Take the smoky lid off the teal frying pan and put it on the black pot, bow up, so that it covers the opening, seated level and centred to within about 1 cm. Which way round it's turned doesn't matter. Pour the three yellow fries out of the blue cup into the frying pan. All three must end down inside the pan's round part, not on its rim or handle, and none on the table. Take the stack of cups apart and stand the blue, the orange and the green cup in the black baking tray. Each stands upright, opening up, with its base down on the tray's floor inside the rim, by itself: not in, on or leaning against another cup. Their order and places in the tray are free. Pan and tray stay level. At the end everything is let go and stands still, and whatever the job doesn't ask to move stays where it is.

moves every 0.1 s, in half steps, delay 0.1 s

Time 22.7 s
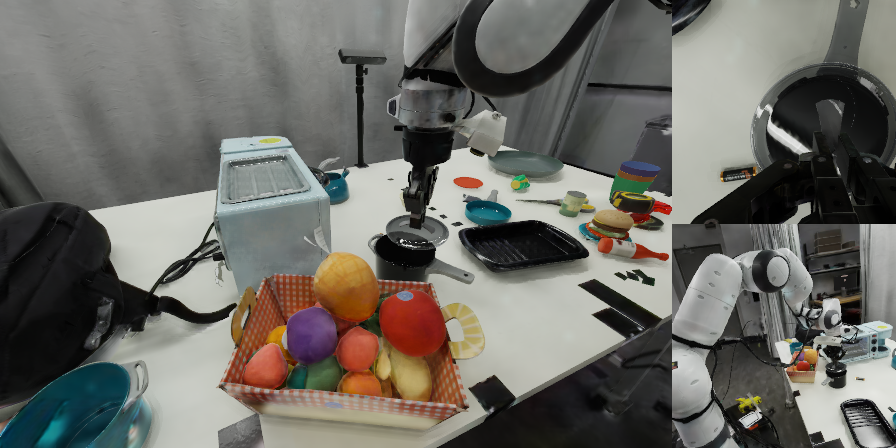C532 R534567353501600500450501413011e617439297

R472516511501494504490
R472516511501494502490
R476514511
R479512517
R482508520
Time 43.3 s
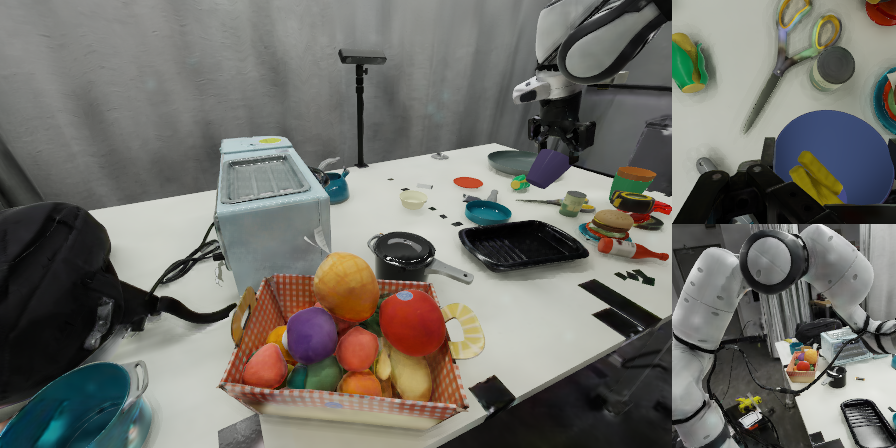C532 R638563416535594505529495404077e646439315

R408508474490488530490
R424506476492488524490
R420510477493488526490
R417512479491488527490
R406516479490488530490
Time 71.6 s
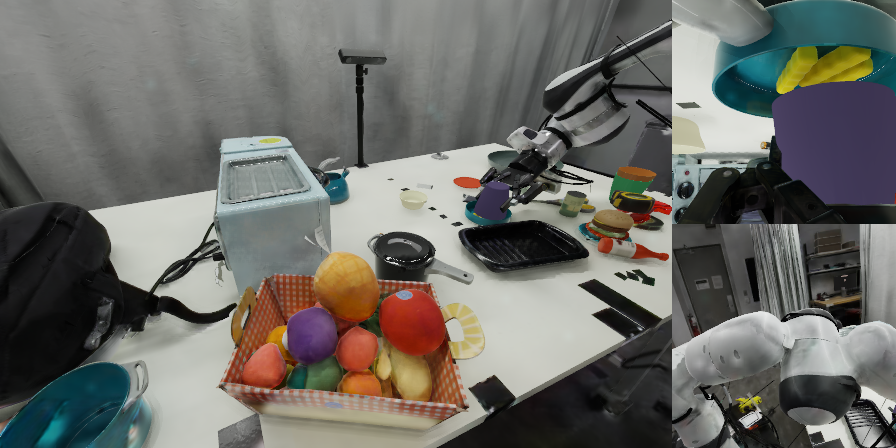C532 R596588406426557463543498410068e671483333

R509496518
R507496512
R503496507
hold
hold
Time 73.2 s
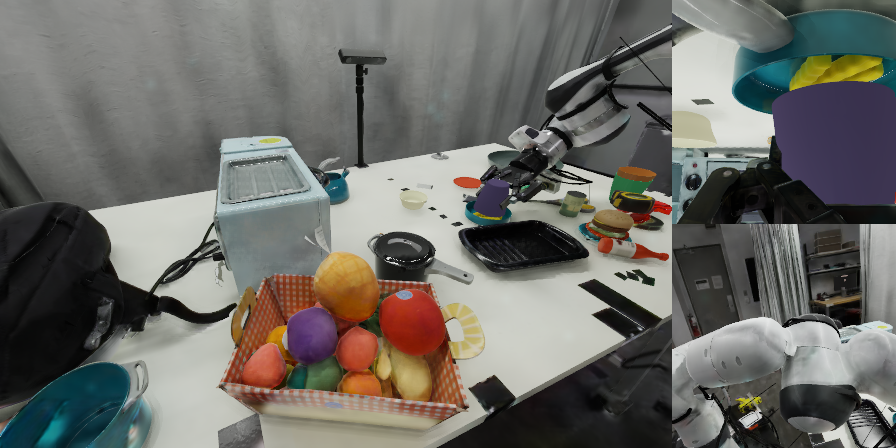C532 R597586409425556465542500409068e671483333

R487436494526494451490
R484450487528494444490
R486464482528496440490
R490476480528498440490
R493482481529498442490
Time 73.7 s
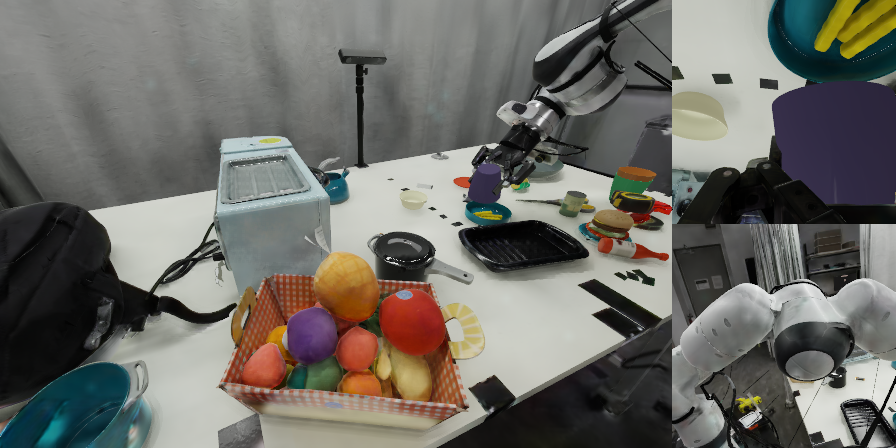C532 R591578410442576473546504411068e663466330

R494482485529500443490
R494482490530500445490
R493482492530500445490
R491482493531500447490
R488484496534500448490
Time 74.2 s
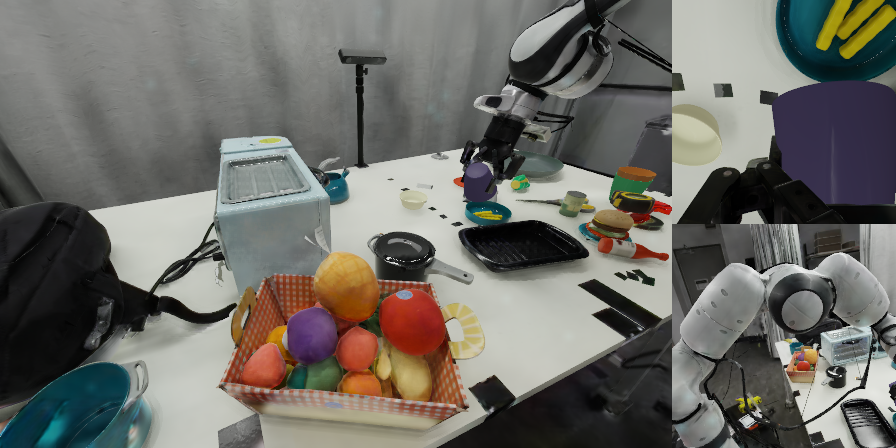C532 R586577408470594486550503414068e648454324

R484486498534500450490
R480490499534500450490
R478494500533500453490
R475498503533500453490
R474502506534498455490
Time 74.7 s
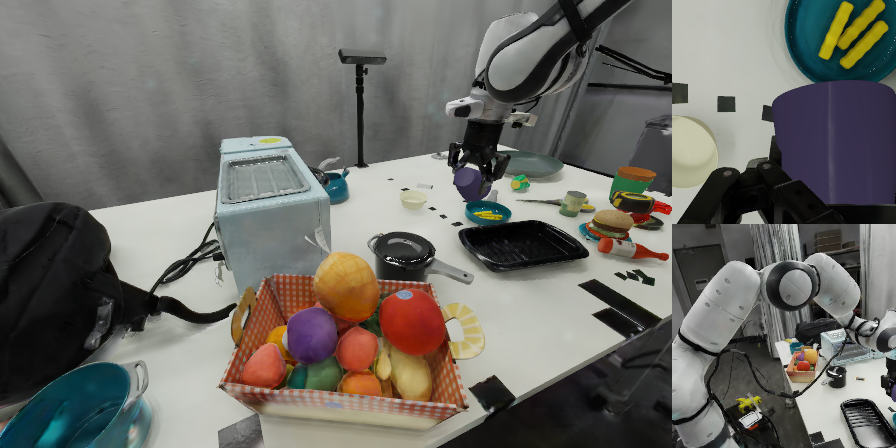C532 R581577407502600503554502416068e631450316

R471510509534498455490
R469520510533498453490
R465526516533498453490
R460530520535498452490
R457536523535498452490
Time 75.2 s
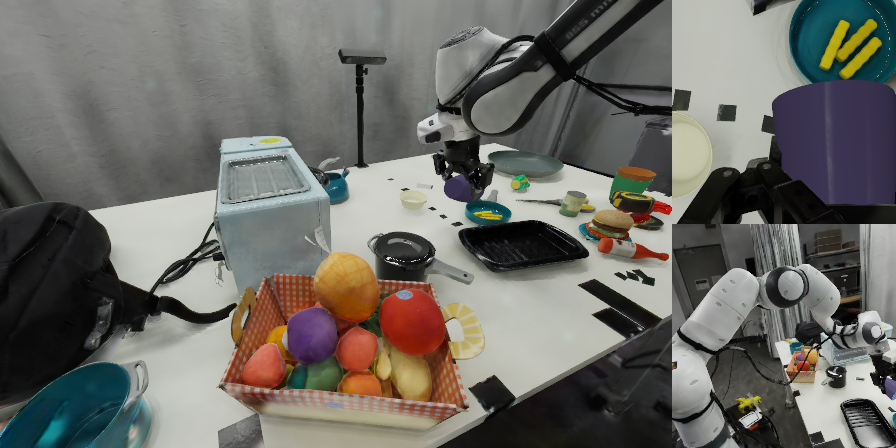C532 R577579405530593521557500418068e616455308

R456540524538498453490
R461550526531498464490
R468554528526498473490
R477550528521498481490
R484540530516498487490
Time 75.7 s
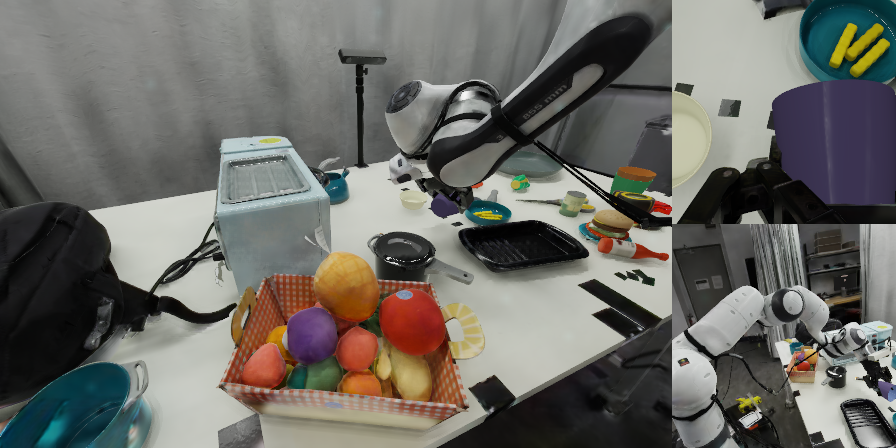C532 R572587404551579534558497419068e603471303

R485530527516498492490
R485522523514500492490
R486512518513500495490
R484512515509500496490
R486514514510500498490
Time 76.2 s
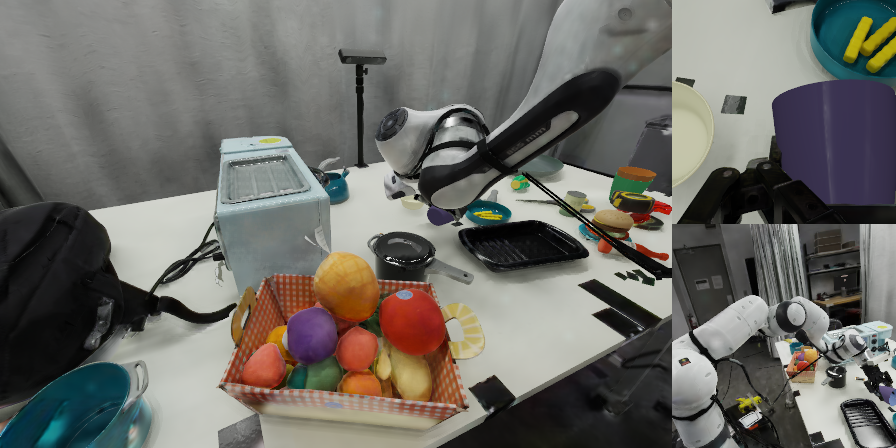C532 R571593406555575537559498419068e601480304

R488512513508500499490
R491514510508500499490
R491514510508500499490
R491510510508502499490
R491506510508502499490
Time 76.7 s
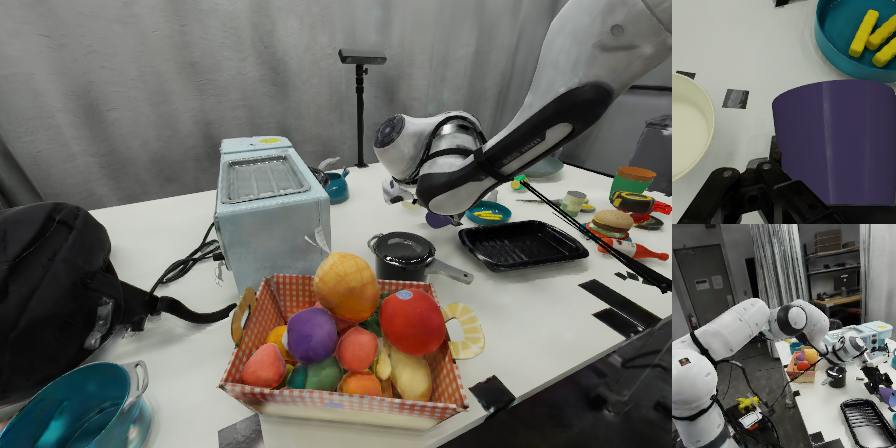C532 R571595406555574538559498419068e601483304

R491504510508502499490
R491502510506500500490
R493502509507500502490
R495500508506500500490
R496502506
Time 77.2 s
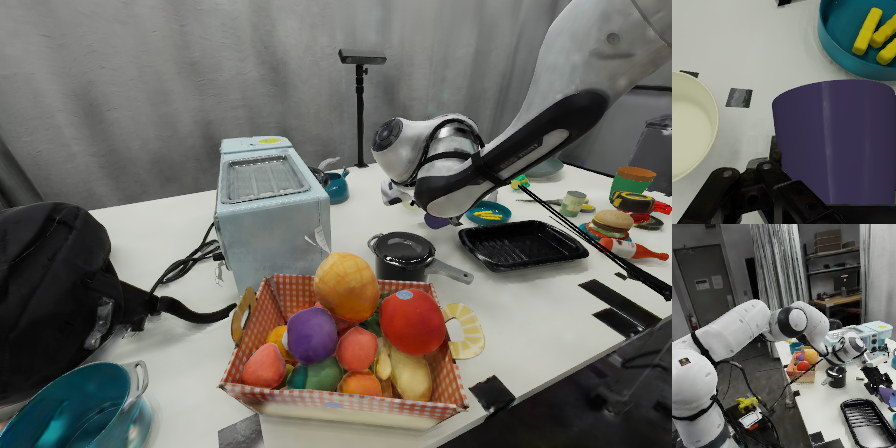C532 R570596407555574539558499419068e601485304

R497502503
hold
hold
hold
hold
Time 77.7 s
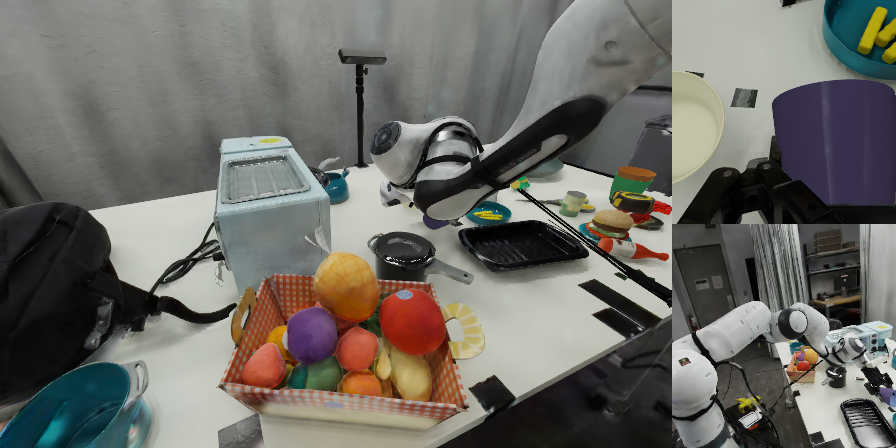C532 R570596408555573540559500419068e601486304

hold
R502498499498500501520
R502498499498500501520
R502496499493500509520
R502496499486500518514
R502496499477498530505
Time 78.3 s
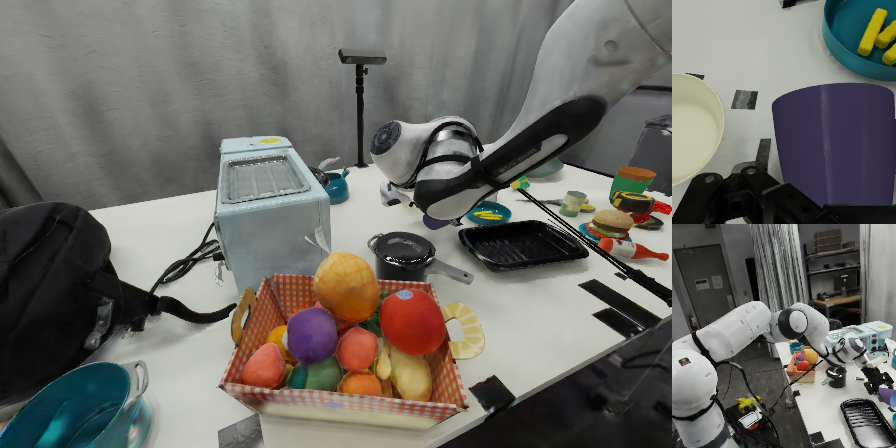C532 R570596408555573540558501419085e602485305

R504496494468498540500
R504492488462498545500
R504488481459498548500
R499486477459496550500
R497486475459496550500
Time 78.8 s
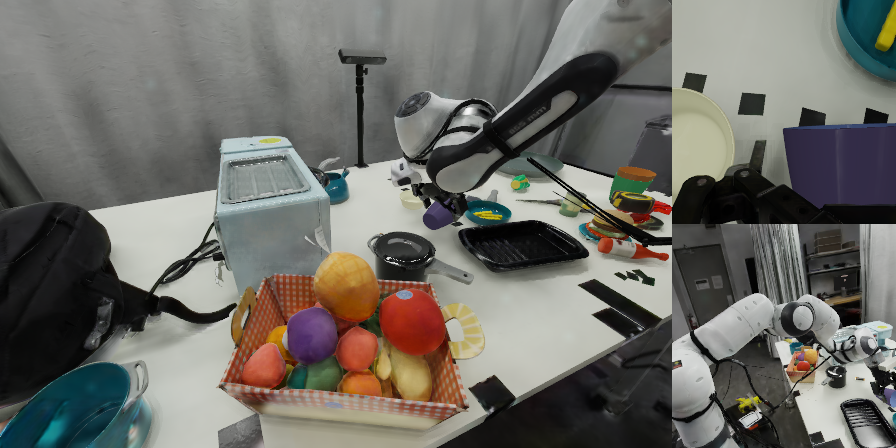C532 R571596411538588528558500419088e609478311

R494486474461494549500
R492486475463494549500
R491488476464494551500
R491488478466494550500
R490488480466494552500
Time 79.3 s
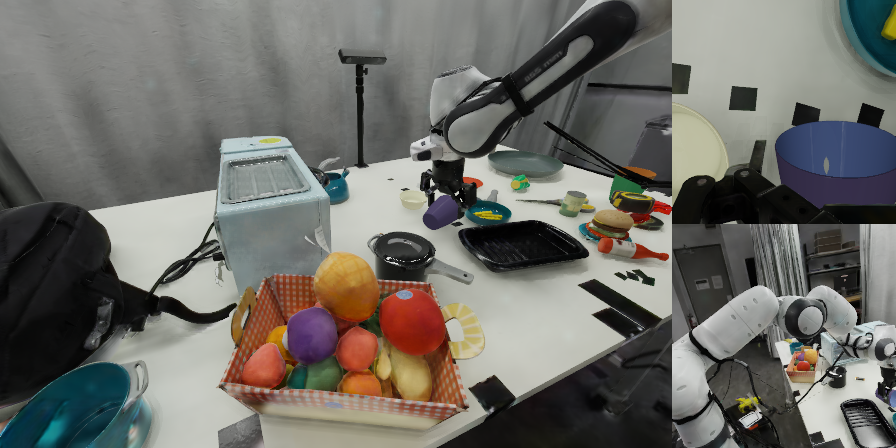C532 R572596410512599506558498419088e622472320

R490486485468496551500
R488486485468496549500
R488490485468494549500
R485494489468494549500
R481496496468496551500
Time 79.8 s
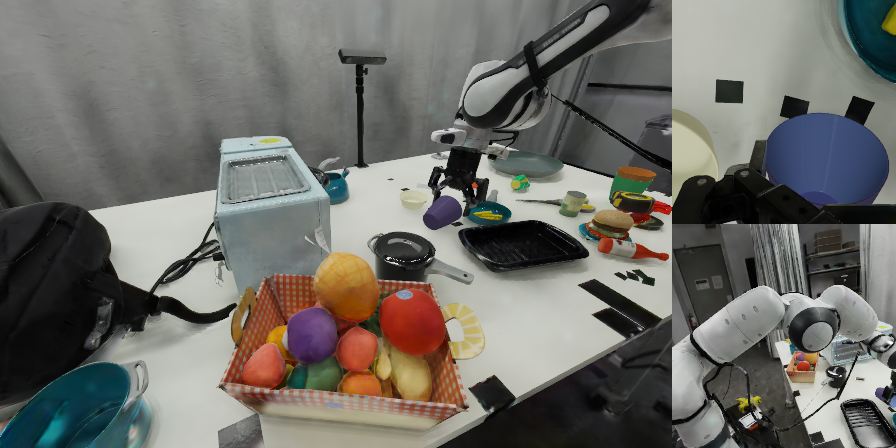C532 R574594408485598485560497420088e636472327

R479498502478496538500
R479498506489498526500
R474498504496498517500
R470494499498496511500
R471492498498496511500
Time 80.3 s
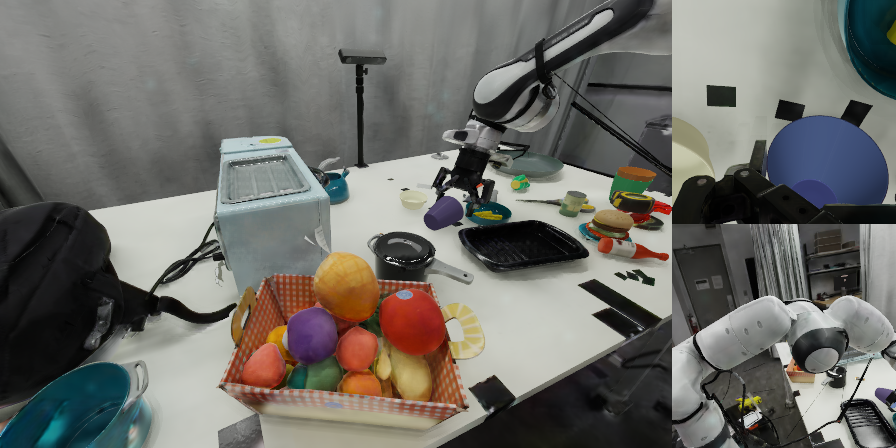C532 R574595408471592475560497420088e643478330

R478492500499496509500
R486494501500498506500
R492498501
hold
hold
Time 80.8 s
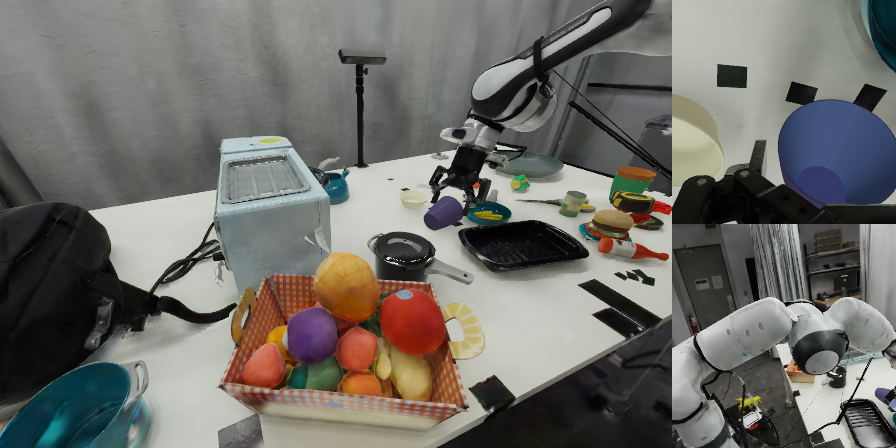C532 R571594408467591474561499421088e643479330

hold
hold
hold
hold
R503500501500500500460
R503500501500500500460
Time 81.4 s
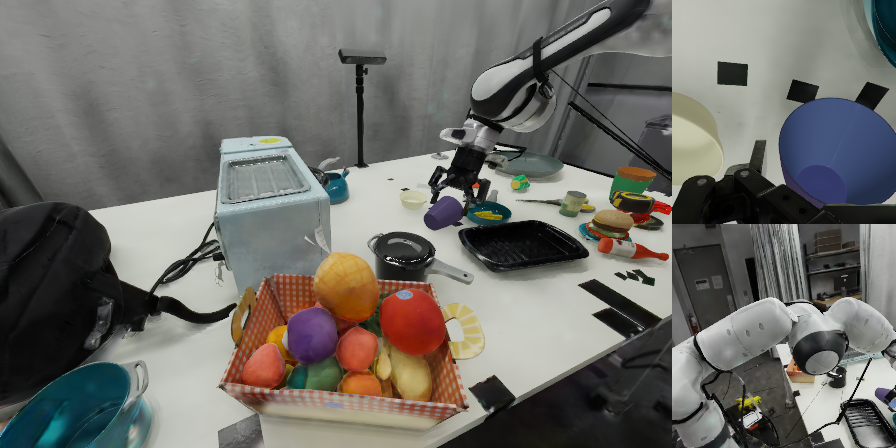C532 R571594408467591474561499421087e643480330

R503500501500500500460
R503500501500500500460
R502464499500500500460
R502428499500500500460
R509388495504500494490
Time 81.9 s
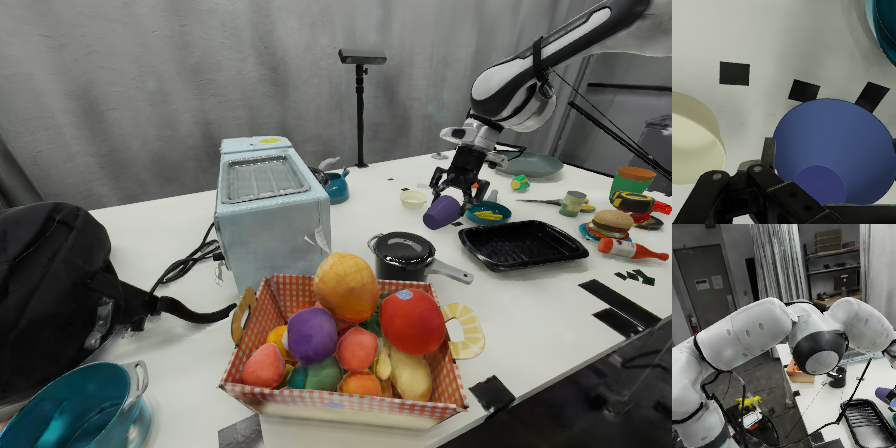C532 R571593409467591474561500421076e643478330

R515358483508500486490
R529368465515500473490
R546392448522500462490
R558422441527502453490
R564442439532502449490
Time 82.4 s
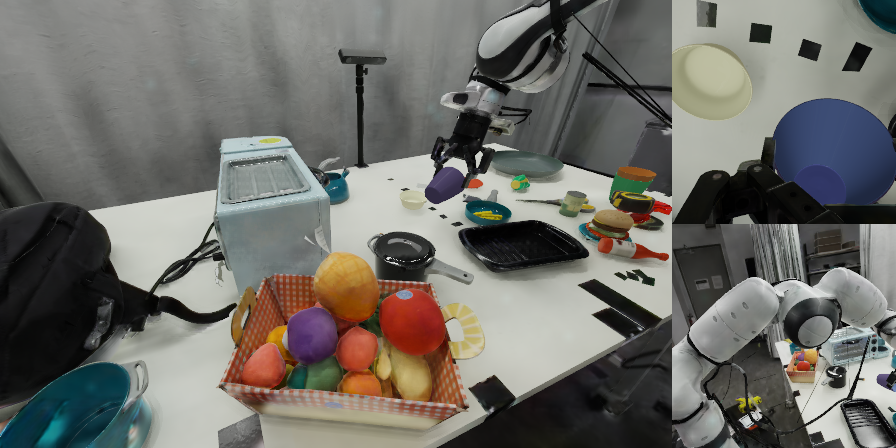C532 R570573409474595482562502422076e642462326

R569452439534504450490
R569452441534504450490
R568452443535504452490
R566452444536502454490
R564456445536502456490
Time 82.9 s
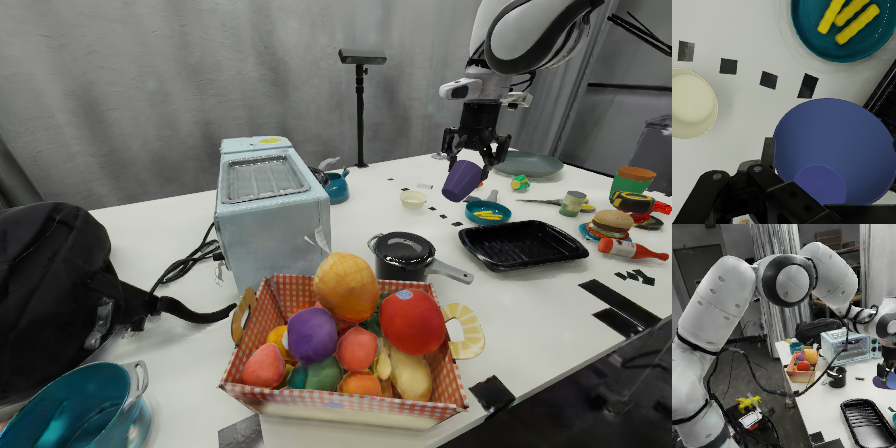C532 R578566403504600500562498422076e635445315

R563462446537502458490
R561468446537502458490
R561476446538502459490
R558484445536500460490
R558490445536500460490
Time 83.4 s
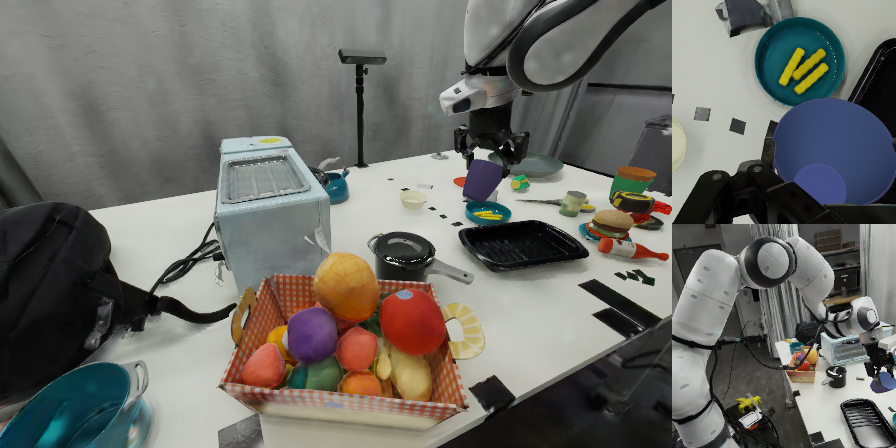C532 R586562396531592521562497422076e628437303

R560498444536500460490
R560502444535502458490
R560508444535502458490
R557514448536500460490
R552538456533498464490
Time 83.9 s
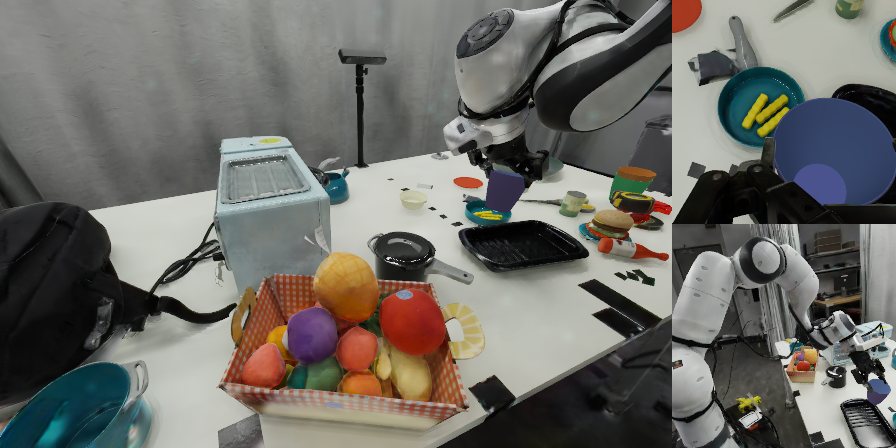C532 R595563388554575538561496421076e620436296

R546558463530498467490
R536556475525498475490
R524558489518498485490
R514552499512498493490
R507544506509498496490
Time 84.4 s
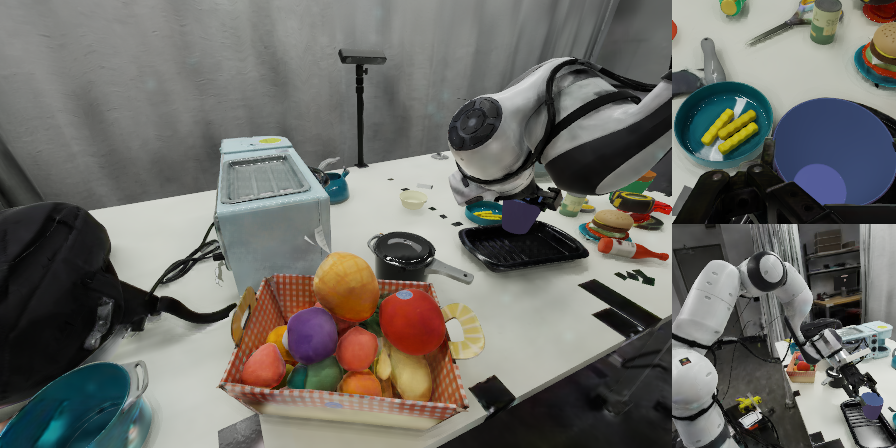C532 R602573381566559547561495421076e611443294

R504536509508498499490
R499532509506498500490
R498530507507498502490
R498524505507496502490
R500522504505496502490
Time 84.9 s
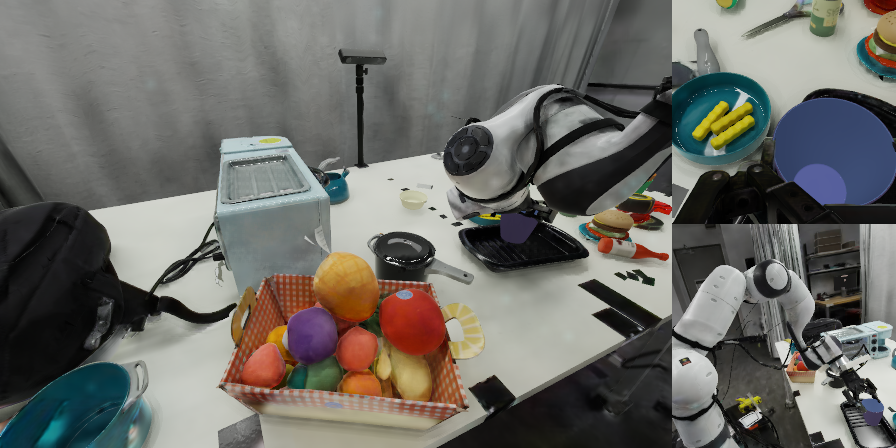C532 R603579381567557547560496420076e608448295

R499522503505496502490
R497520503505496502490
R497522503505496502490
R497522503505496502490
R497518503503496503490
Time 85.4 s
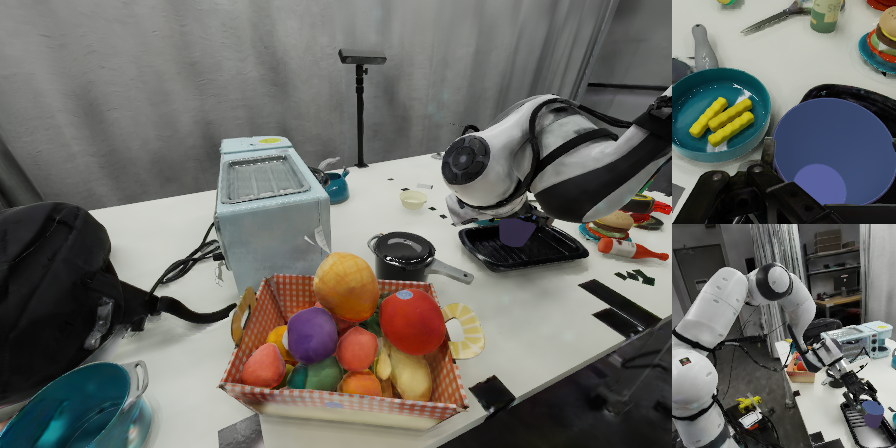C532 R603582381568556548560496420076e607450296

R496514501503496503490
R496510501504496505490
R496510501504496505490
R496508501504496505490
R498508501504496505490
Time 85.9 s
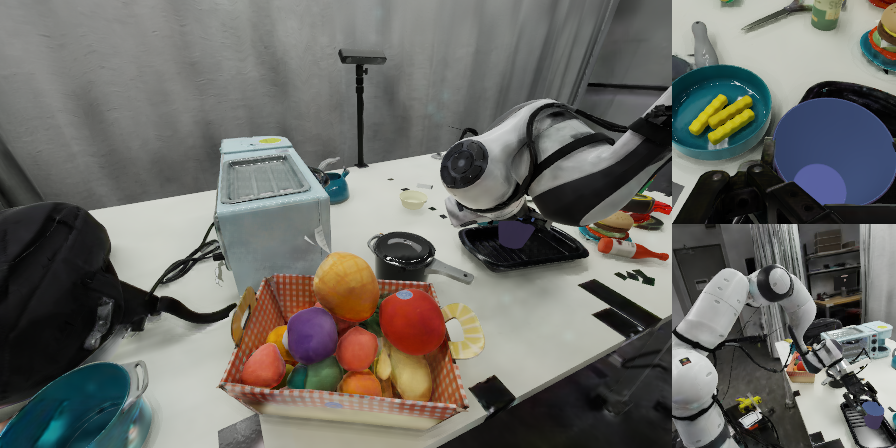C532 R602583382568556548560496420076e607451296

R500508500
R503506497
R504504494
R505502496
R504502494
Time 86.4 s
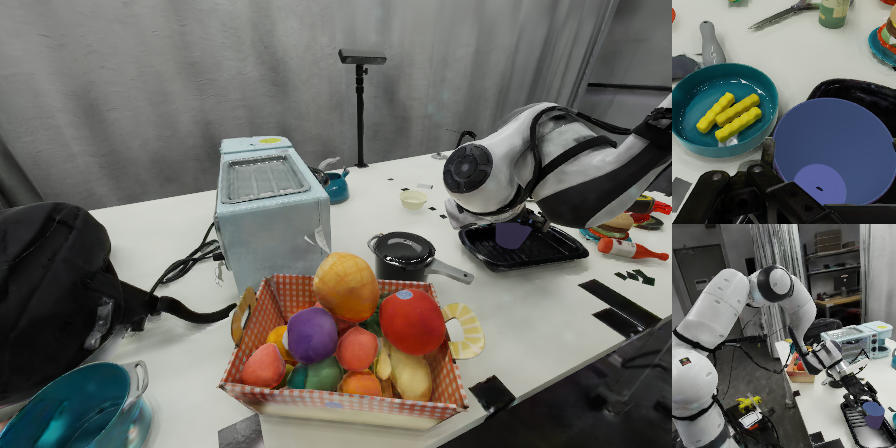C532 R602584382566556550562499421076e607451296

R504500494
R504500494
R504500494
R502500495
R502500495
R500500496
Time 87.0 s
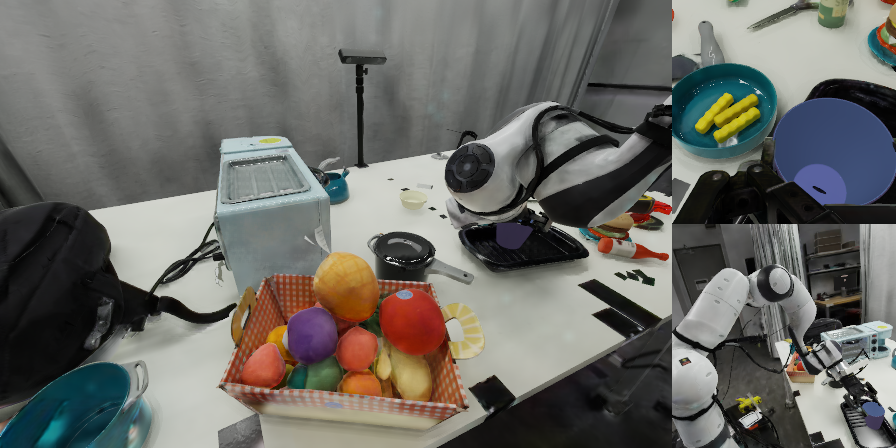C532 R602584382566556550561499421076e607451297

hold
hold
hold
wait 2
R498500501499500498514
R498500501499500498511
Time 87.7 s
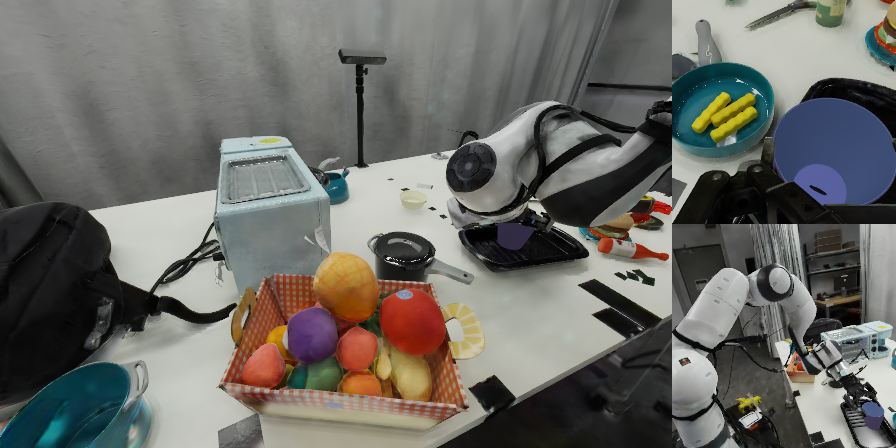C532 R603584382566557550561498421076e607450297

R498462501500500500511
R501422504500502500507
R525392514504514505500
R549376522508528510500
R574398525510540515500
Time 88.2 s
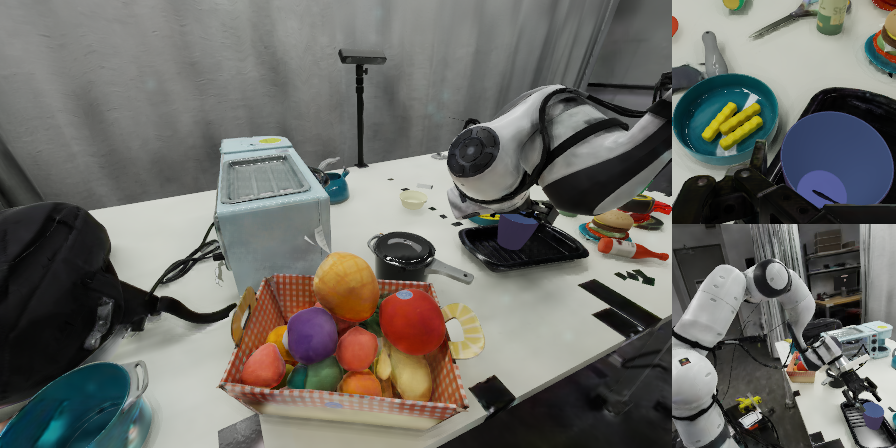C532 R602577383565557549560501420087e610446296

R589428525511548517500
R594456526514550518500
R591472525516552519500
R585480525516552519500
R579482525517552521500
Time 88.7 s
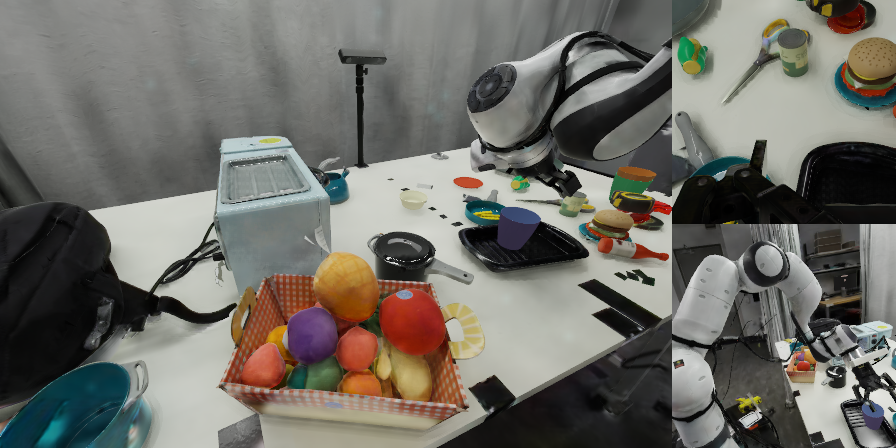C532 R618566389570563535535513407087e619438298

R574480531518552523500
R572478536519552522500
R571478539519552522500
R571480539519552522500
R571480539518552523500
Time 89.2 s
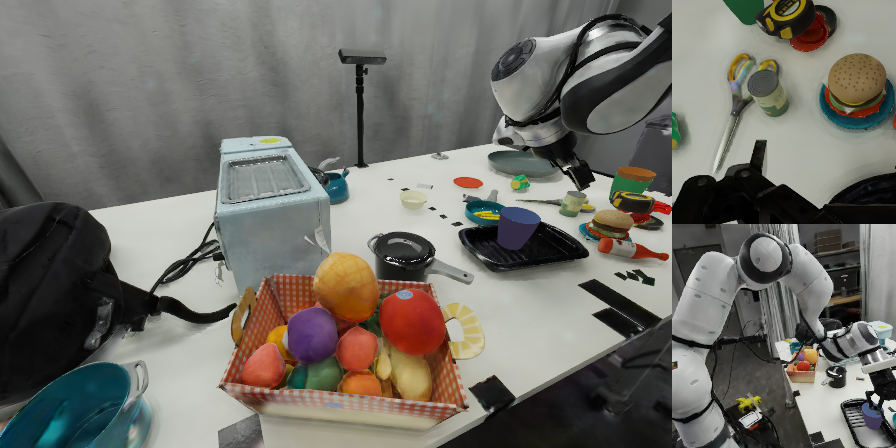C532 R634564393569570519502524403087e626436302

R569480540518552523500
R570480541518552523500
R570480541519552522500
R570480541519552522500
R567482540517552521500
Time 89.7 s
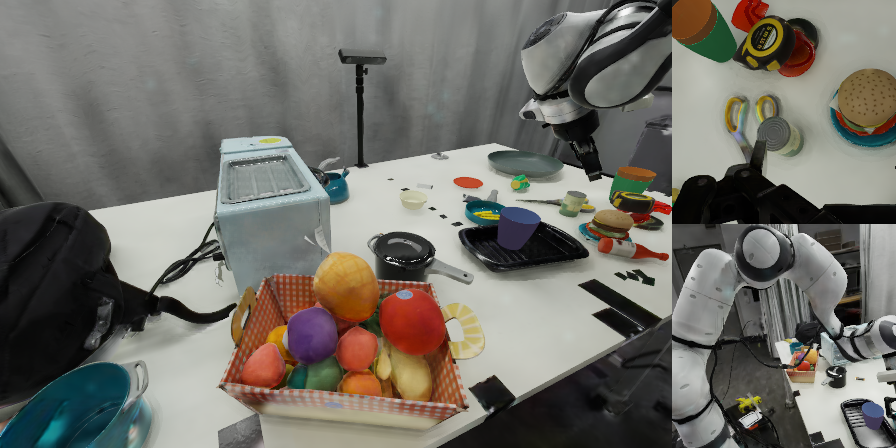C532 R649562400562578505467531411087e634435307

R567482540517552521500
R566482543517552521500
R568482542517552521500
R569482544517552521500
R567484545517550521500
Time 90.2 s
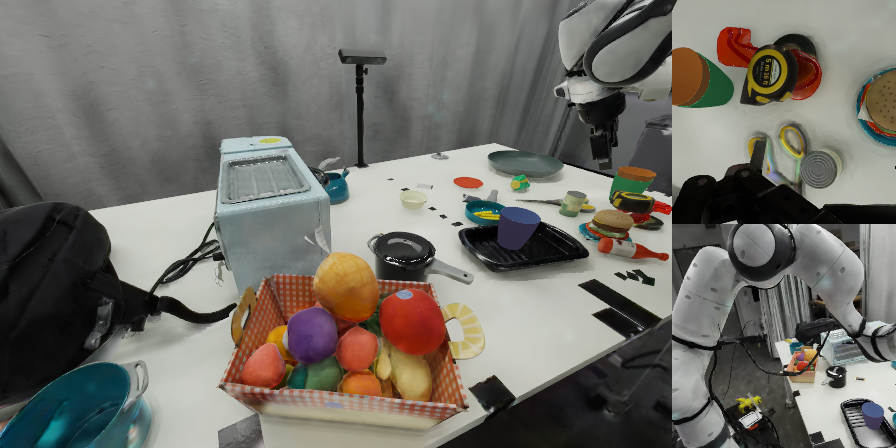C532 R663559405550586495437532430087e643435310

R568486547519550521500
R568488547517550521500
R568490547517552521500
R569494550517552521500
R570498554516550519500
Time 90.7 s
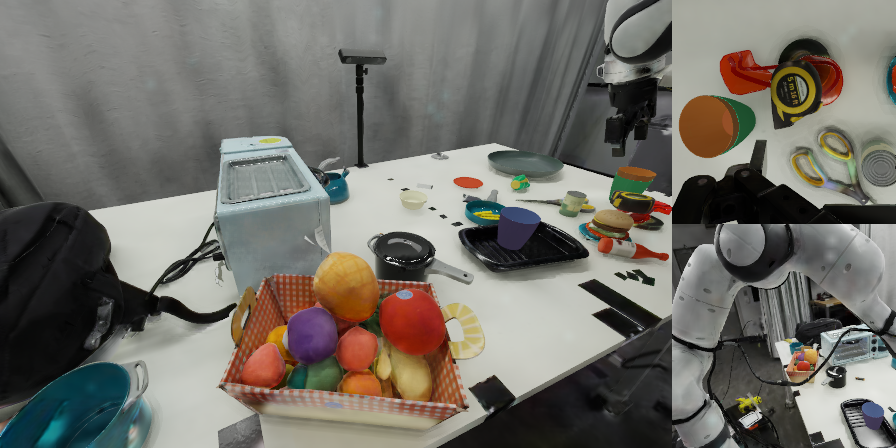C532 R678556411534594491414527457087e652435313

R574506557516550519500
R574514559514550520500
R575522561514548520500
R575528561514546520500
R553526552510536515500
